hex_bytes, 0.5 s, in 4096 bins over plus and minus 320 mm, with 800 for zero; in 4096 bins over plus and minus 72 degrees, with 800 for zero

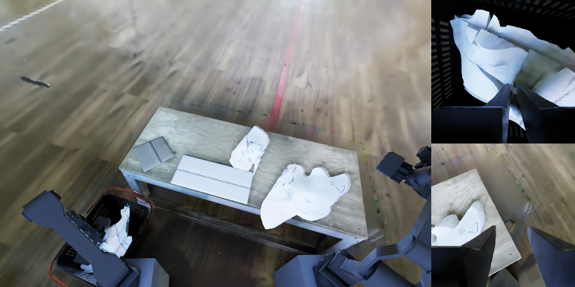R 572 565 318, 38 83 40, 73 0 -69, 35. L -477 1070 268, 3 100 -3, 19 2 98, 6. Camera 822, 2 78 62, 100 -3 0

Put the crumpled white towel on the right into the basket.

8008008008008008009788008008028027FD800A62
